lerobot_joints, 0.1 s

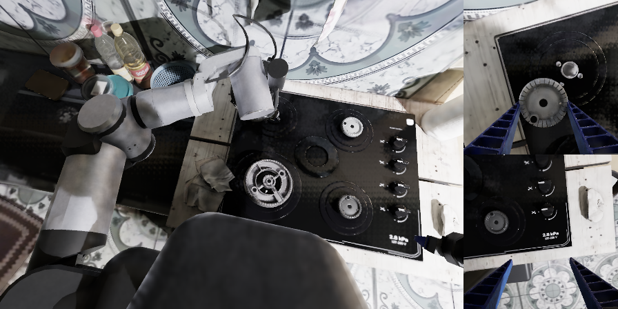R joints -81 -146 71 -131 -117 70 -76, 198 -438 276, 27 -3 -96, -10 -100 0, 86. L joints -89 31 -57 -79 64 87 38, 494 -7 175, 37 -10 -92, -25 -97 0, 65. Camera 139 -1 800, 31 6 -95, 19 -98 0
{"right_j1.pos": -81.1, "right_j2.pos": -146.1, "right_j3.pos": 70.9, "right_j4.pos": -131.1, "right_j5.pos": -117.3, "right_j6.pos": 70.5, "right_j7.pos": -76.2, "right_grip.pos": 83, "left_j1.pos": -88.5, "left_j2.pos": 31.0, "left_j3.pos": -57.4, "left_j4.pos": -79.1, "left_j5.pos": 64.0, "left_j6.pos": 86.7, "left_j7.pos": 37.9, "left_grip.pos": 62}

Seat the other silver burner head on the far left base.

{"right_j1.pos": -81.1, "right_j2.pos": -146.1, "right_j3.pos": 70.9, "right_j4.pos": -131.1, "right_j5.pos": -117.3, "right_j6.pos": 70.5, "right_j7.pos": -76.2, "right_grip.pos": 83, "left_j1.pos": -89.1, "left_j2.pos": 30.0, "left_j3.pos": -57.5, "left_j4.pos": -77.1, "left_j5.pos": 64.0, "left_j6.pos": 86.2, "left_j7.pos": 39.1, "left_grip.pos": 46}
